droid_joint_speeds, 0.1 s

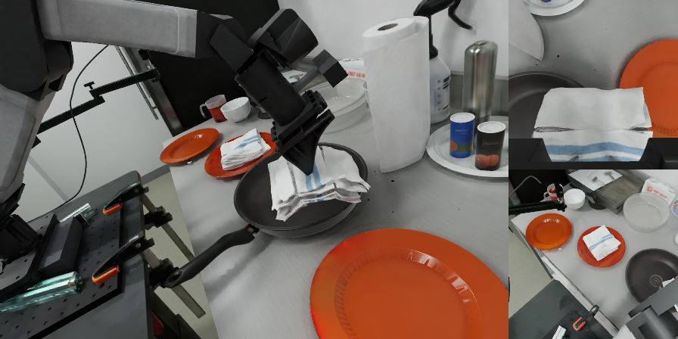R joints -14 144 116 -39 4 8, 518 -136 163, 37 -17 -91, -40 -92 1, 32. Camera 353 -538 445, 16 85 -51, 87 -36 -33

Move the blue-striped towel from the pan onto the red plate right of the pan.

[-0.50, 0.17, 0.19, 0.30, -0.08, -0.18, 1.00]
